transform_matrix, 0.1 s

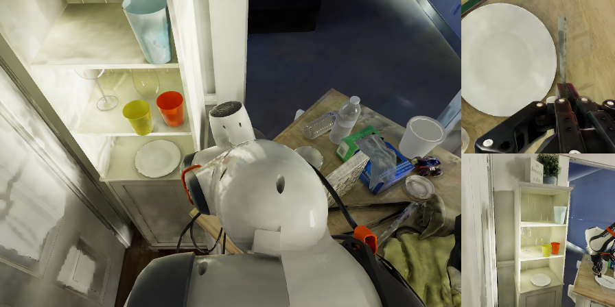R 503 -148 161, -18 -22 -96, -29 94 -16, 7. Camera 135 -20 922, 58 -9 -81, -16 -99 0
matrix: -0.940 -0.288 -0.181 0.503 -0.247 0.944 -0.219 -0.148 0.234 -0.161 -0.959 0.161; gripper: 0.007

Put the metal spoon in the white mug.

matrix: -0.986 -0.047 -0.160 0.505 -0.014 0.979 -0.204 -0.169 0.166 -0.199 -0.966 0.196; gripper: 0.000
